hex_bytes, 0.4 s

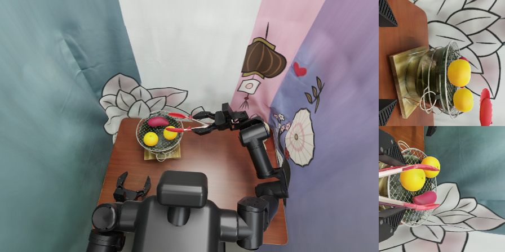R 39 988 598, -92 38 9, 10 2 99, 70. L -241 1133 390, 19 27 94, 98 1 -20, 108. Camera 1261, 2 86 51, 100 -2 0

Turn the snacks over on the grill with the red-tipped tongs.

6D76876DA7636E084A5D6800800800800800800000
